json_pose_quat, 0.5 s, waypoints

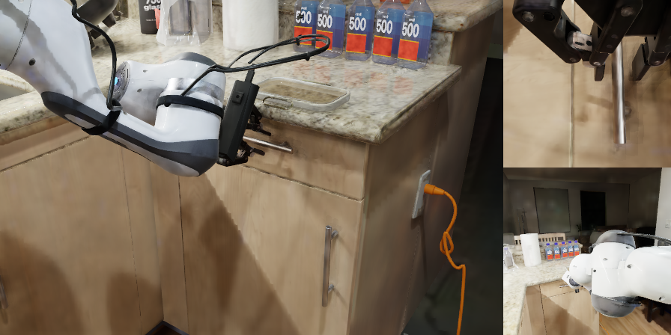R 808 130 -84, 81 -27 -53, 53 -4 84, 35. Camera -39 -345 328, 78 46 -43, 51 -86 0
{"arm": {"position": [0.808, 0.130, -0.084], "rotation": [0.414, 0.675, 0.554, 0.257], "gripper": 0.035}}

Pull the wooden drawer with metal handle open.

{"arm": {"position": [0.805, 0.129, -0.085], "rotation": [0.416, 0.676, 0.551, 0.258]}}
